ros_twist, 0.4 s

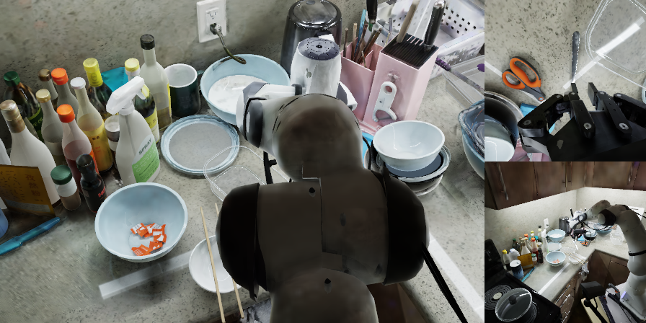R 729 72 78, 9 0 -100, 19 98 2, 24. Camera -60 75 1017, 63 10 -77, 16 -99 0

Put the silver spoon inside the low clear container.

twist: {linear: {x: -0.002, y: 0.001, z: 0.001}, angular: {x: 0.00, y: 0.00, z: 0.02}}
gripper: {position: 0.024}
